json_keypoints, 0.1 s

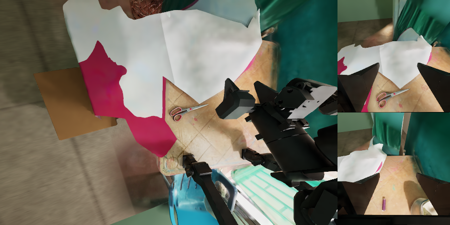R 357 -201 286, 77 -1 -64, -1 -100 0, 86. L 354 195 299, 79 -2 -61, -1 -100 2, 86. Camera 298 445 515, -7 -25 -97, 2 -97 25
{"right": {"points": [264.3, -199.7, 362.2, 357.4, -147.8, 285.8, 356.0, -253.6, 285.5]}, "left": {"points": [258.8, 196.8, 372.6, 353.6, 141.9, 300.4, 354.2, 247.8, 298.3]}}

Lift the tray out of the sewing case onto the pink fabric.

{"right": {"points": [264.3, -203.5, 359.8, 355.9, -152.5, 280.9, 355.2, -258.3, 282.8]}}
